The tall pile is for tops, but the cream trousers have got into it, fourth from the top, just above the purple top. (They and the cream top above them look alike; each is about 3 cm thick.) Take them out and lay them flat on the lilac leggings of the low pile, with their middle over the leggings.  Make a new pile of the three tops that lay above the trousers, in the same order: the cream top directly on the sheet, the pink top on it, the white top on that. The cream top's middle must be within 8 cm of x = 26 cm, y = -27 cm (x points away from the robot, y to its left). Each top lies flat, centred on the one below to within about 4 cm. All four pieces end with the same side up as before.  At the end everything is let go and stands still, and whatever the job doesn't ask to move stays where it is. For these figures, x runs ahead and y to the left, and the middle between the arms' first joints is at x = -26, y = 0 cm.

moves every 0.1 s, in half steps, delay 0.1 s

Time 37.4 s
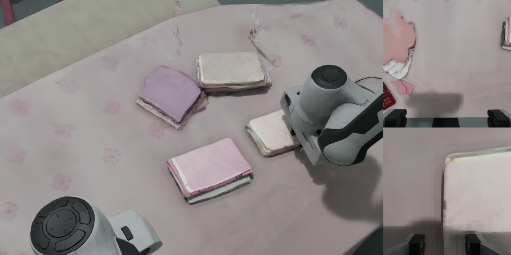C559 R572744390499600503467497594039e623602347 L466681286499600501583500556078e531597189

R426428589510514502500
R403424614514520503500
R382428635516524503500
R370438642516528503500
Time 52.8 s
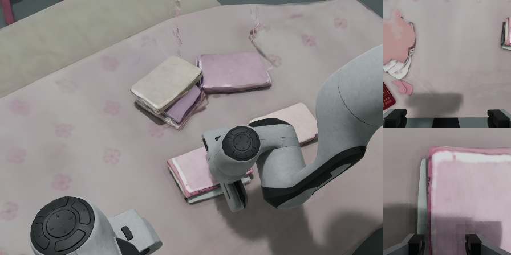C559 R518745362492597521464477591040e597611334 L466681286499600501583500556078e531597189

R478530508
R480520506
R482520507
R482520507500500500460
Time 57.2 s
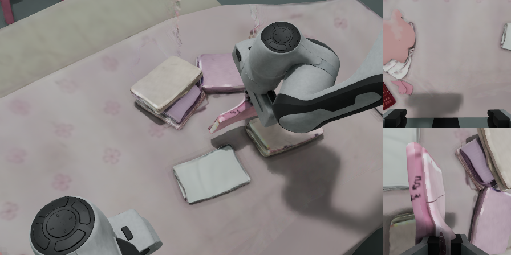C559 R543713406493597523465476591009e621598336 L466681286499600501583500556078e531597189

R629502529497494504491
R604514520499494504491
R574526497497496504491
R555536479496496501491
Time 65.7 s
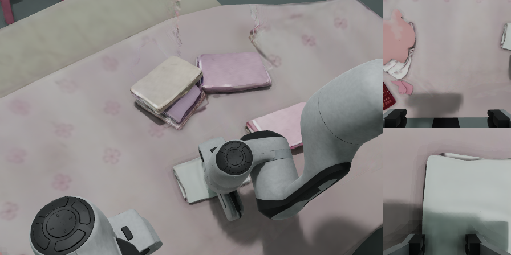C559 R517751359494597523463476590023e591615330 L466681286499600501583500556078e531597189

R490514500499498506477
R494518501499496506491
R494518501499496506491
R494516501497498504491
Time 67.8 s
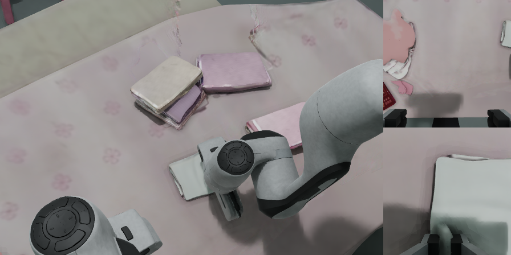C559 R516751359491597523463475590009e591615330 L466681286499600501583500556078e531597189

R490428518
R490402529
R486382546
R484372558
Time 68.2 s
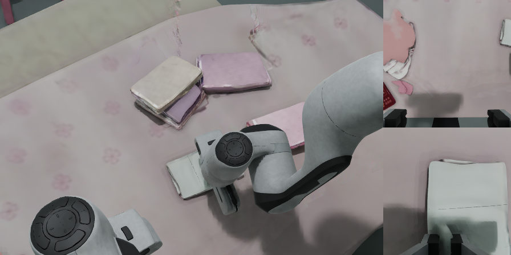C559 R513743363489597523464475590009e594613332 L466681286499600501583500556078e531597189

R482380566
R481392570
R485406562497498495491
R489416553497498495491
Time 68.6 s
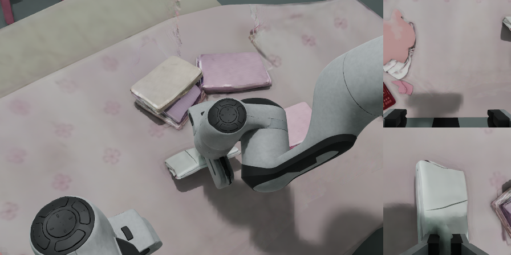C559 R508729375489596524464474590009e600609334 L466681286499600501583500556078e531597189

R506410540495498495491
R522400529495498493491
R552392525495498495491
R577388524495500495491
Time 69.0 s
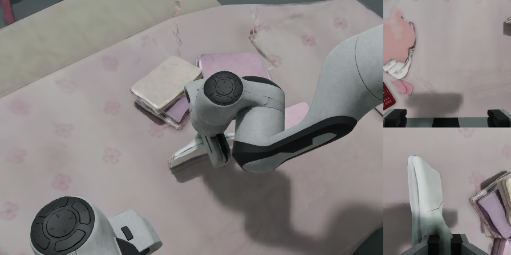C559 R508719383490596524465473590009e604606335 L466681286499600501583500556078e531597189

R612396532495500495491
R642408536495500495491
R667432541495502495491
R683450544495502495491
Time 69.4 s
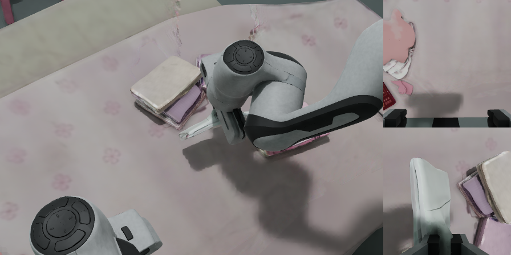C559 R521708392491596525466473590009e614600333 L466681286499600501583500556078e531597189

R689466546495502497491
R686474547
R667484541495500503491
R652490534497500504491
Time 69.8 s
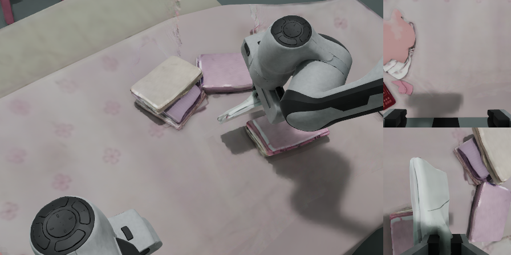C559 R547707404494597524469475592009e625595331 L466681286499600501583500556078e531597189

R621504519
R596516508497498504491
R568528486495498503491
R549536469493498503491
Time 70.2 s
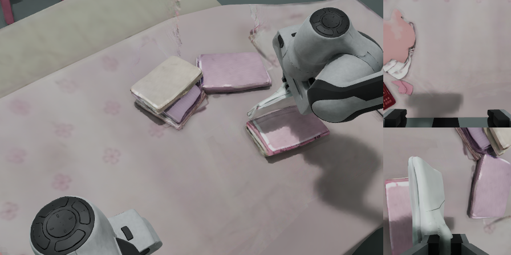C559 R563711409495597524470476592009e630594330 L466681286499600501583500556078e531597189

R536542446489496502491
R530548433486496499491
R531554421482496498491
R529558410480496498491
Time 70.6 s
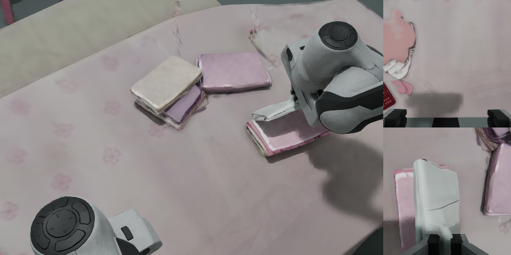C559 R568719402496598519470481594009e629594331 L466681286499600501583500556078e531597189

R527562412480496498491
R525564417480496498491
R520560435482498498491
R515556450484498499491
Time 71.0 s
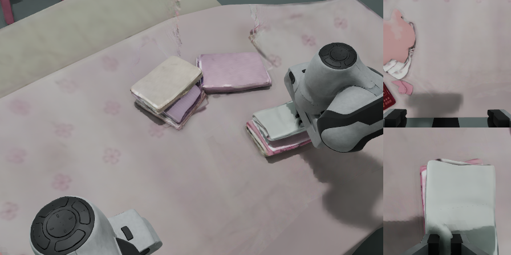C559 R571731391499600508470492595009e627595333 L466681286499600501583500556078e531597189

R509540465488496500491
R505528477490496500491
R503512484494496501530
R500500490495498503530
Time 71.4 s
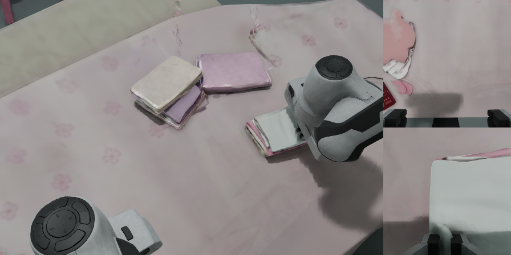C559 R572736388501600504470496595023e624597336 L466681286499600501583500556078e531597189

R500494492497498504527
R499492494497498504505
R499492494
R500492492
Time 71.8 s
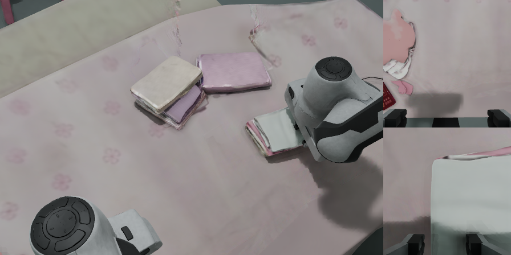C559 R572736388500600504470496595038e624597336 L466681286499600501583500556078e531597189

R501492494
R503492495
R505492497
R505492497
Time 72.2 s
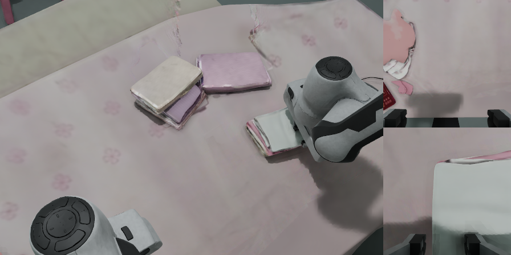C559 R572736387499600503469497595038e624597336 L466681286499600501583500556078e531597189

R505494497
R505496495
R505498495
R503500496
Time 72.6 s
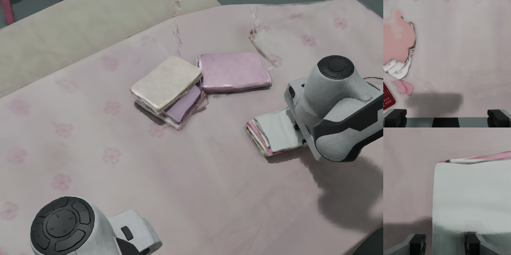C559 R572735387499600503469496595038e624596335 L466681286499600501583500556078e531597189

hold
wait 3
R500488500
R500476500
R511438494500500500540
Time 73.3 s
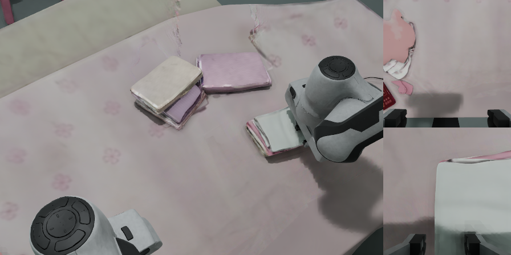C559 R572735387499600503469496595038e626595333 L466681286499600501583500556078e531597189

R523404488500498500540
R545364479502498500526
R562336468504500501505
R571332462
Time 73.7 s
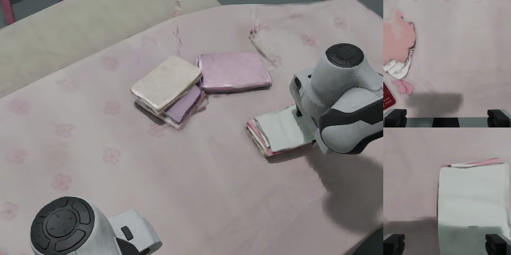C559 R575720386499600503469497595079e636592323 L466681286499600501583500556078e531597189

R576340457506500501500
R563378462505500503500
R551414470
R535454481
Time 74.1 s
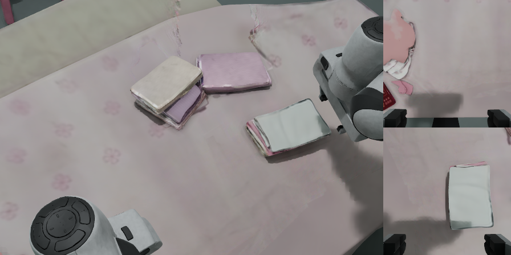C559 R584700382498600506469494595077e652590304 L466681286499600501583500556078e531597189

R520482490
R511496496
R506502501
R505502503
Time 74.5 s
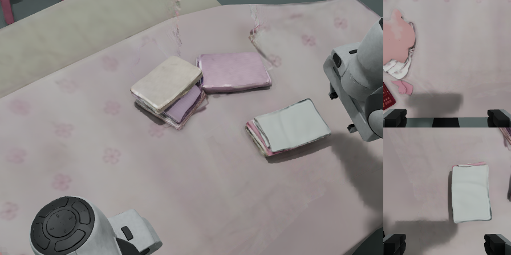C559 R586697380498600507469493595077e657591298 L466681286499600501583500556078e531597189

R504500503
R504500503
hold
hold
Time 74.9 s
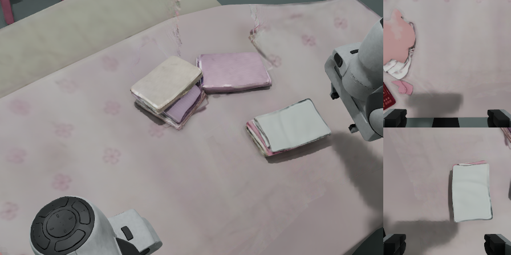C559 R587697380498600506469493595077e657591298 L466681286499600501583500556078e531597189

hold
R496500501
R496500501
R496500501
R496500501
R496500501
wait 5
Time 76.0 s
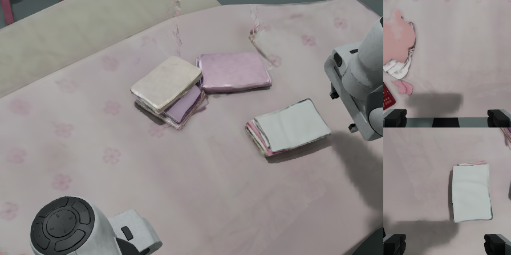C559 R586697380498600506469494595077e657591299 L466681286499600501583500556078e531597189

hold
hold
hold
hold
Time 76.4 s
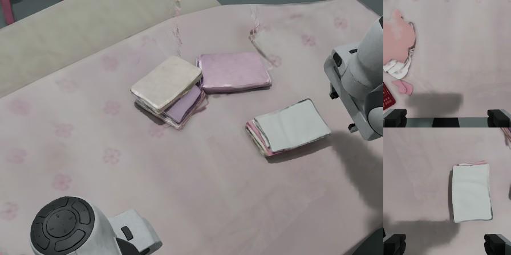C559 R586697381498600506469494595077e657591299 L466681286499600501583500556078e531597189

done
